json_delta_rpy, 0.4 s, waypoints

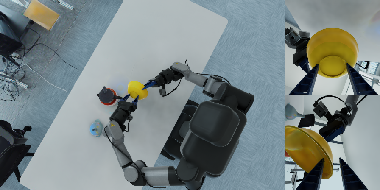R 413 -68 219, 47 84 28, -40 -9 91, 33. L 444 4 197, -4 -83 -56, 86 27 -45, 59. Camera 328 79 1453, 5 -9 -99, -87 -49 0

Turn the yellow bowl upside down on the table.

{"right": {"position": {"x": -3.9, "y": -5.6, "z": -2.1}, "rotation": {"roll": 0.0, "pitch": -0.1, "yaw": 0.1}, "grip": 0.35}, "left": {"position": {"x": 0.1, "y": 0.1, "z": 0.0}, "grip": 0.39}}
